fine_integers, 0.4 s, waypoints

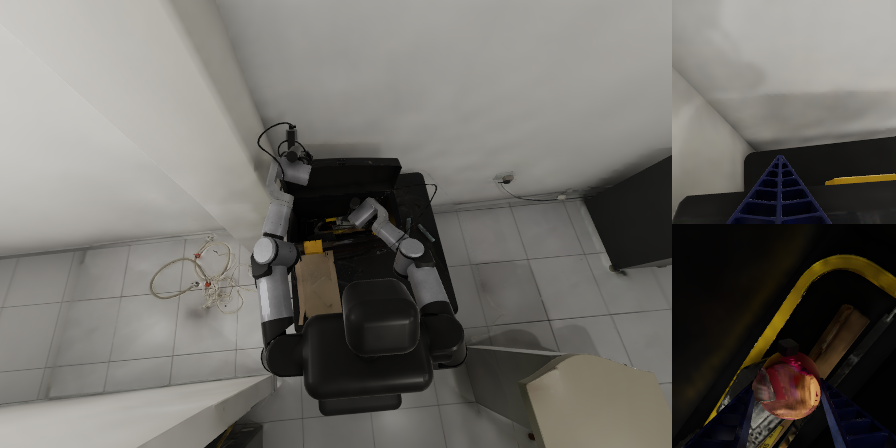R 544 -74 90, 32 -5 -95, -74 -63 -22, 56. L 725 165 414, 74 -4 -67, -5 -100 0, 0. Camera 49 56 1369, 35 -1 -94, -9 -100 -2
54367,-7362,8980,-27134,12956,-4788,5579,72507,16486,41375,28530,-765,12676,0

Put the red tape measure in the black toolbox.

54375,-7510,8248,-27214,12712,-4900,7268,72503,16465,41369,28535,-749,12662,0
